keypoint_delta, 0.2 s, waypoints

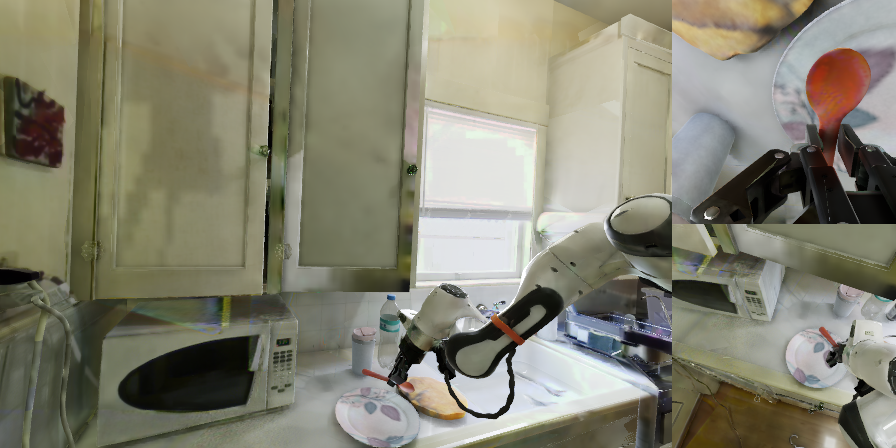R 188 460 795, -34 88 34, -33 22 -92, 20. Camera 549, 0 1 100, 100 -5 0

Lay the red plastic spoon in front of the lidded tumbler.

R504508542467494480488488515
